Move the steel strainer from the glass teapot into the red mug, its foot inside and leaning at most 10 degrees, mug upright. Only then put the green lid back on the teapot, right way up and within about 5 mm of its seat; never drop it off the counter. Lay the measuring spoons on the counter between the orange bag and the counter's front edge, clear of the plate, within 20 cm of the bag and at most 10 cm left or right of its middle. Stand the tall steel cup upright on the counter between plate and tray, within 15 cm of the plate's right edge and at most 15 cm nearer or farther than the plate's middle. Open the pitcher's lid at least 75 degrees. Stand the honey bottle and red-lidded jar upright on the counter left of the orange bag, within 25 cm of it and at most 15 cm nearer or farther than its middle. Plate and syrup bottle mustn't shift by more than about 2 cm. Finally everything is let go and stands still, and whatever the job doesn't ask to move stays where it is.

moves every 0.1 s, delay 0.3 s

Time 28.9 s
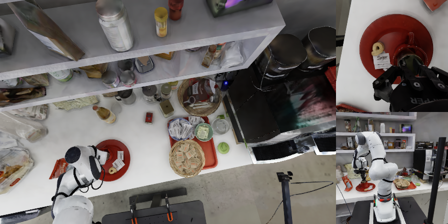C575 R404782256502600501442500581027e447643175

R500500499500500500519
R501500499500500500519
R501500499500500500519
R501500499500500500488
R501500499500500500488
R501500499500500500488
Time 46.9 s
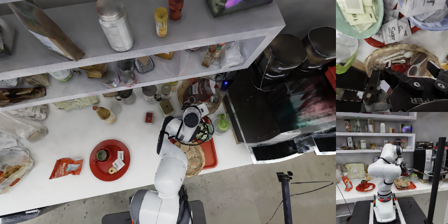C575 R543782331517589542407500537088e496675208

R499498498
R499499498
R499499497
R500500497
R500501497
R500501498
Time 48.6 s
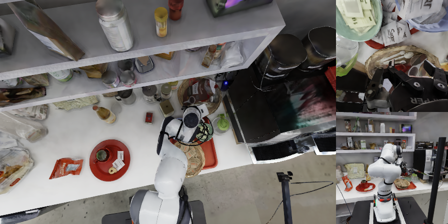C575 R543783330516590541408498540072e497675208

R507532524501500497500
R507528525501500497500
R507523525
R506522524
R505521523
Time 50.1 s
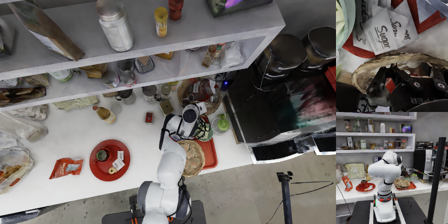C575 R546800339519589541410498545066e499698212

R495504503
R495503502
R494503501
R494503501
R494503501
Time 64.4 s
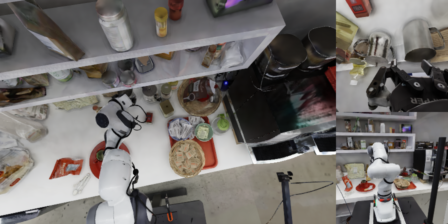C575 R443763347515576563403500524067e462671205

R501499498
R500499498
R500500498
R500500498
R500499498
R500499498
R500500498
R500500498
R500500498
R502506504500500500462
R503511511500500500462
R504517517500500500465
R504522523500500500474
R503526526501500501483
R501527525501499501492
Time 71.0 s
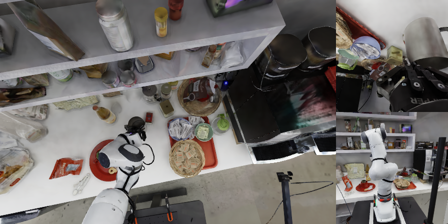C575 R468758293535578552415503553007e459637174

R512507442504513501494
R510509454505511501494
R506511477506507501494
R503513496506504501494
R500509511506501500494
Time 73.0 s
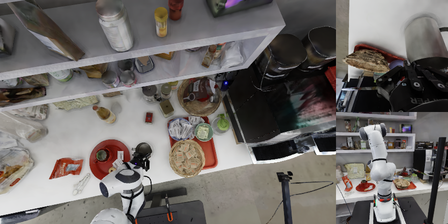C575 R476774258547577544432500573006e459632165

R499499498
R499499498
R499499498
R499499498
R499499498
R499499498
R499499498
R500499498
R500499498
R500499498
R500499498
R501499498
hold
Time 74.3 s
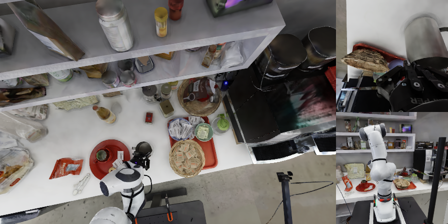C575 R476774259547577544432499573006e458632165

hold
hold
hold
hold
R501502500500499499524
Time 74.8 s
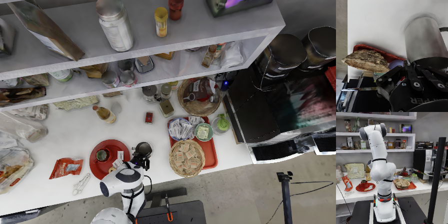C575 R476774258546577544432499573006e459632165

R501504500500499499524
R501487501500500499523
R501471501500501499514
R500453505502504506505
R498442506504507513500
R500444508506512521500
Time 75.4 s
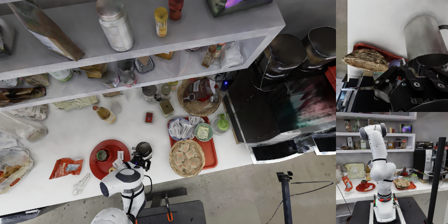C575 R476772259547576545432499573028e461631164

R503450509507515527500
R509462512507518529500
R513472517507520530500
R517483523506521530500
R520489529506522528500
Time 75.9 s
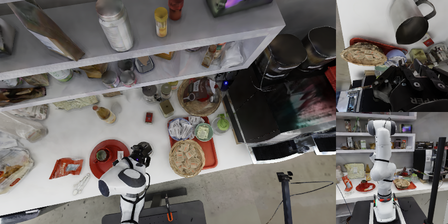C575 R477751266539579547444479580030e479625154

R520494532505520523500
R520497534504518519500
R519500533504516515500
R519502533504514512500
R519503532504513509500
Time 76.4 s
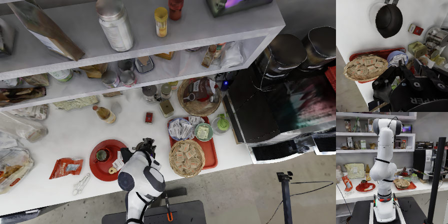C575 R485743272520587545480458589030e488624150

R519503531503513509500
R519503532503514509500
R520503533503514509500
R520503535504516511500
R521505537503517513500
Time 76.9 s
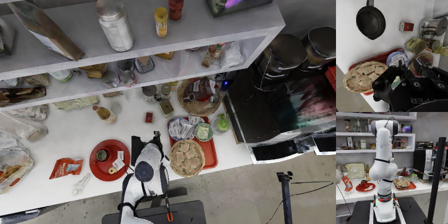C575 R491741280510589545506454589030e483625155

R519507542503521516500
R518509546502523518500
R513513550501525521500
R509516552500526523500
R505519554500527524500
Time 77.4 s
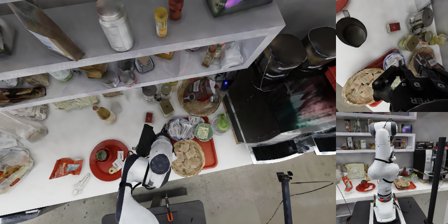C575 R498737290502587549535454582030e480627161

R502521555500527525500
R500522543499520518500
R499522531498513510500
R498521520498508505500
R497519513498506503500
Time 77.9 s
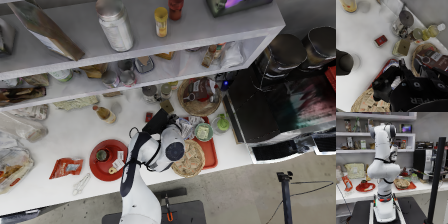C575 R501736304491585552569468564030e479632171

R497518510498505503500
R499517508498504502500
R500516507498503501500
R501514505
R501509503
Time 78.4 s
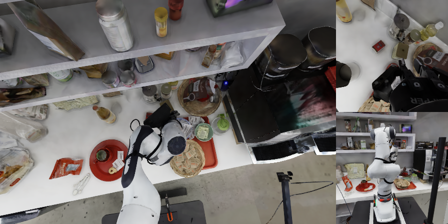C575 R500738309489584553575472560030e478635176

R500503502
hold
R500496499
R500496498
R500497497
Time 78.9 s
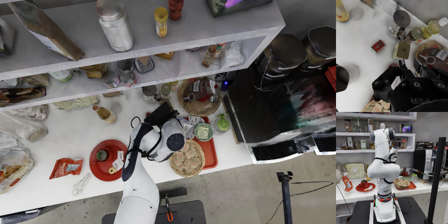C575 R501743311490585551577474558030e477637180

R500498496
R500498496
R500498496
R500498496
R500498496
R500499496
R500500496
R500501497
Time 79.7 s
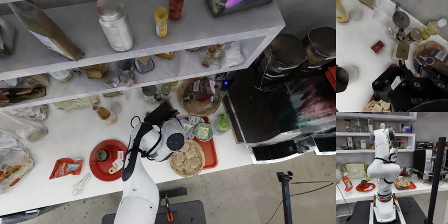C575 R500742312490585552577474558030e477637180

R500501498
hold
hold
R500501504500501500500e499502503
R499504512500505502500e495508510
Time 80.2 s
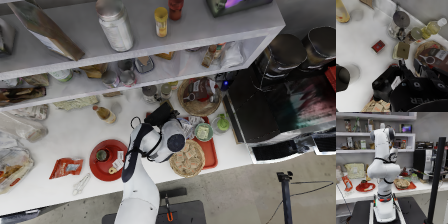C575 R501742311490585552577474558030e477637179

R498508525500510505500e489516521
R495513541500517507500e482528533
R490519558500521509500e474542545
R483526571500524510500e466555554
R475531578500525510500e461566558
R466535581501525510500e459574556
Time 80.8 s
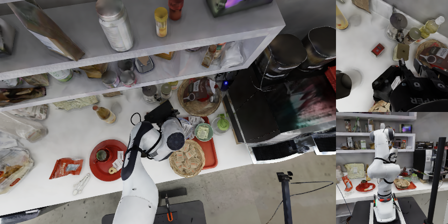C575 R499742315490585552585480548030e474641183

R457536578502523509500e459579551
R450536572502519509500e461579544
R449534562502516508500e466574535
R454529551502512506500e473565528
R466523538502508504500e482551520
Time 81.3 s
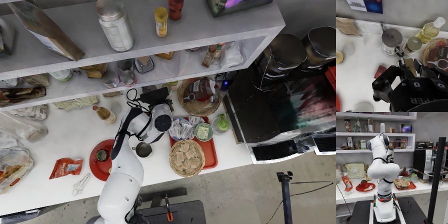C575 R489749335493584554597493524030e464655195

R481516527502505502500e490537514
R492511519501503502500
R498508514
R499506511
R499507509
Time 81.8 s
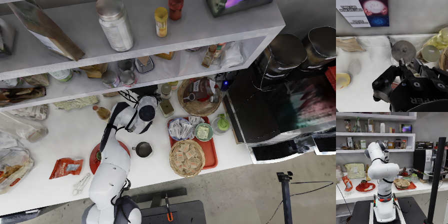C575 R475756347494583556599499512030e455670202

R498508509
R499509508
R500507506
R500504504
R500500502
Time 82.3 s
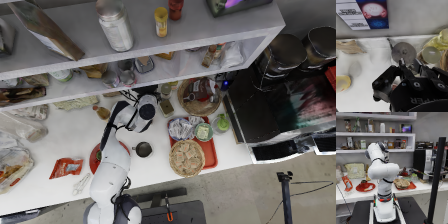C575 R474756349493582556599500511030e455672203

R500497501
R500497500
R500497499
R500499498
R500500497
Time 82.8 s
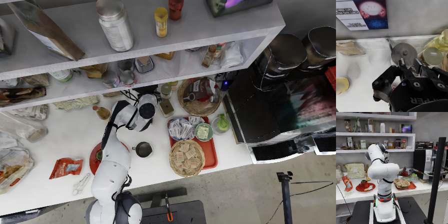C575 R474758351494582557599500510030e455675205

R500500497
R500500497
R500500497
R500500497
R500500497
R500500497
R499499498
R499499498
R499498498
R499498498
R498498499
R498499499
R498500499
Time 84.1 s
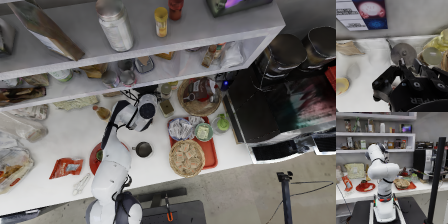C575 R475758350494582557599500510030e455675205

R498501499
R498501499
hold
hold
hold
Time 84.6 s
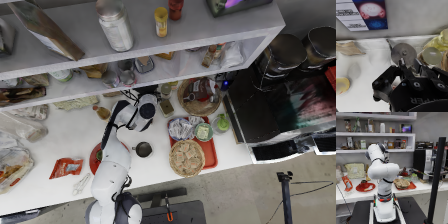C575 R474758350494582556599501510030e455675204

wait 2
R499506507
R497513513
R497518518
R498522524
R500522527
R501521528
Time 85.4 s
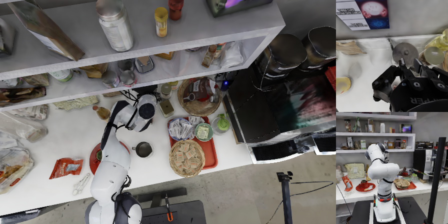C575 R473759350493582556599501511030e455675205

R500520527
R500518526
R500515521
R500512516
R501510512
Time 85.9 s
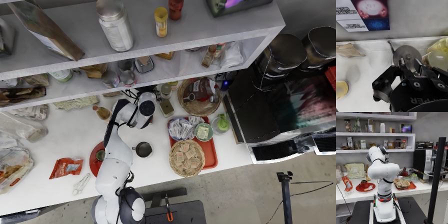C575 R472763355492582556599502511030e457682208

R501509510
R501508509
R501508508
R501507508
R498502508
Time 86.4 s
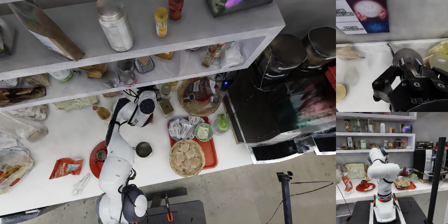C575 R472765358492582557599502511030e459687209

R496498507
R496494505
R497494502
R499495500
R501498498
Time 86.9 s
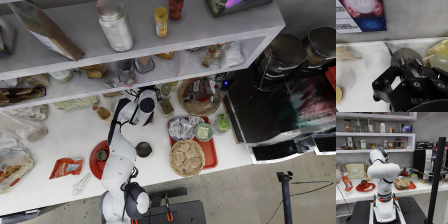C575 R473768359494583556599501510030e460691210

R501500497
R501500497
R500500497
R500500497
R500500497
R500500497
R500500498
R499499498
R499498498
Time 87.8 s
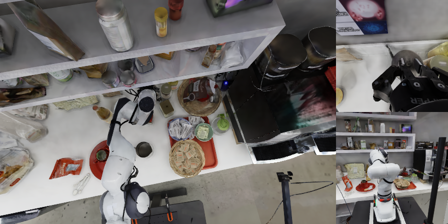C575 R472767360494582557599500510030e460691210

R499498499
R499498499
R500498499
hold
hold
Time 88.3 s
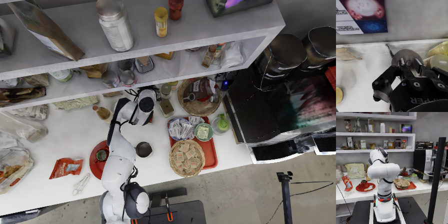C575 R472767360494582556599500510030e460691210

hold
hold
hold
hold
R499500501501499499470
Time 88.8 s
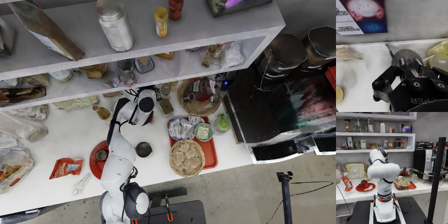C575 R472766360494582556599501510030e460690210

R499500501501500499470
R500500501501500499473
R500499501501500500482
R501498501503500503491
R501497500505500505491
R502494499509500511491
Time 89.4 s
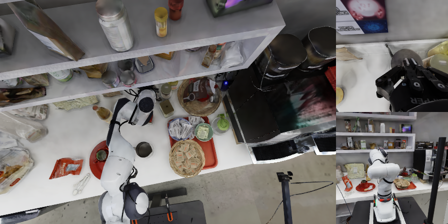C575 R472766360494582556599500510010e460690210

R503490498512500516491
R504489497514500519491
R504488496514499521491
R505488495515499521491
R505488494515499521491
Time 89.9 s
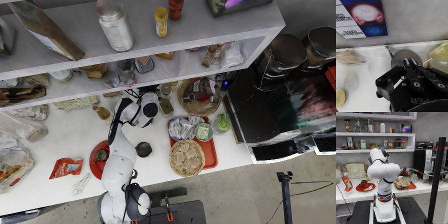C575 R473765360487576564599508510010e461687210

R506489494515500520491
R506490494515500520491
R506490494515500520491
R507490494515499520491
R508491493515499520491
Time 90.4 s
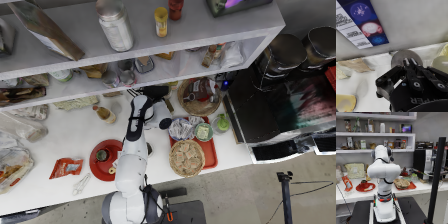C575 R475762358470557577594530514010e472679210

R509491493515499520491
R510492493516500521491
R511492493516500521491
R512493492516501521491
R514494493515501520491
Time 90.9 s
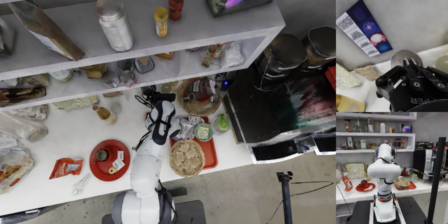C575 R476760356458533585584548523010e482675209

R514496495514502519491
R515497498513502517491
R514498500511502514491
R513499501510501512491
R512499503507501508491
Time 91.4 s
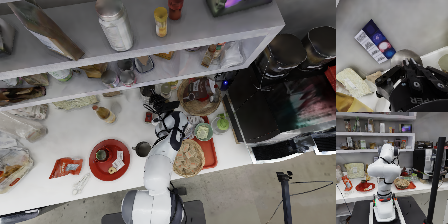C575 R478758353453507588571562533010e490676209

R511499504505502506491
R510500505503502504491
R510500505503502503491
R510500505502502502491
R510500505502502502491
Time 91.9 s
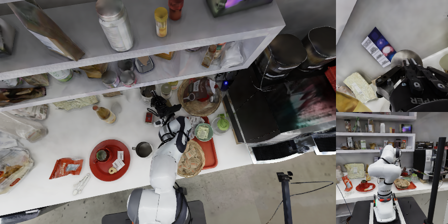C575 R479758351453495588565566538010e494679210

R510500505502501502491
R508499505
R506499505
R503499504
R500499503
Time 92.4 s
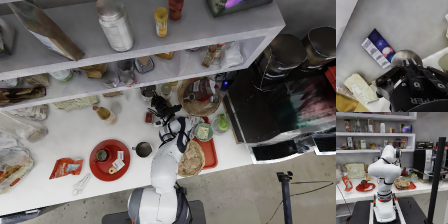C575 R480758352454493588564567538010e494680210

R498499501
R498499500
R498500500
hold
hold
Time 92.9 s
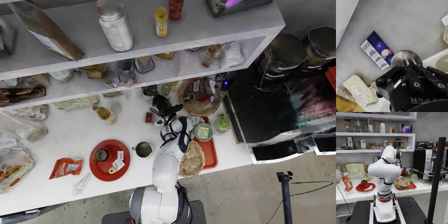C575 R482758353454492589564567539010e495682210

R498500499499500500519
R499500499499500500519
R499500499493494496518
R499502498487487492509
R500504496480482488500
R503503496477480486500
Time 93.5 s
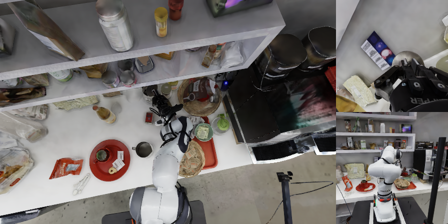C575 R481757353454492588564566539023e495682210

R502503498476480485500
R499505499475481485500
R498509500475481485500
R497513502475481485500
R498515502482487490500
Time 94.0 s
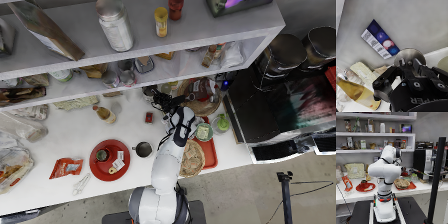C575 R481756353435515574563566542029e494681210

R500518502488493494500
R501519500493497497500
R503518498495498498500
R503513497496498498500
R504509497496498498500
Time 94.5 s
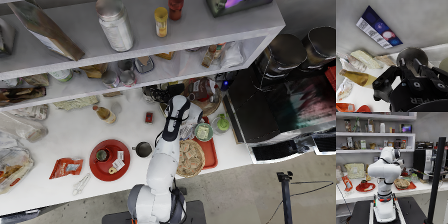C575 R479755353427537557564566540029e492685211

R503506498497499499500
R502503499
R500502500
hold
hold
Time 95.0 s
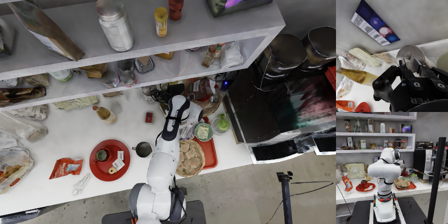C575 R480759353426540554565566538029e492688212

hold
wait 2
R501498501500508494500
R500496502500517488500
R496495504499522482500
R489492501499524478500
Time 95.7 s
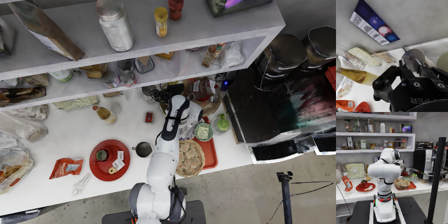C575 R480760353427541554565566538029e491688212

R486493498497522475500
R487497496495520473500
R491503495493516474500
R496508495491513475500
R500511497490510476500
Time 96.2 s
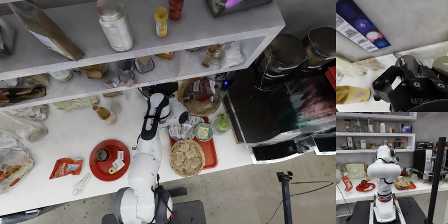C575 R477759359454557568586547519029e478681211

R505514499489508477500
R506516502488506476500
R504516506488504475500
R503514506492503483500
R504511505496502490500
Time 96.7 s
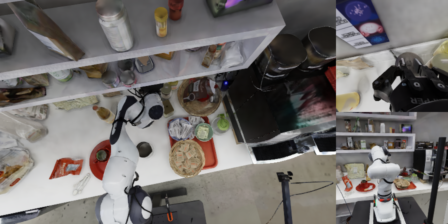C575 R472760359484575564598518504029e462682209

R507508504499501496500
R511504502
R512501501
R510499501
R507500501
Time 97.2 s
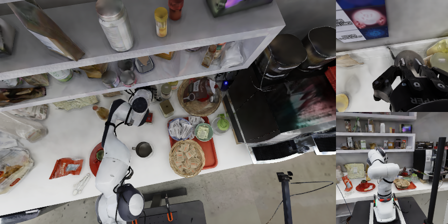C575 R470764360500582558600500501029e456690209

R504500500
hold
R498501500
R497501500
R497501500
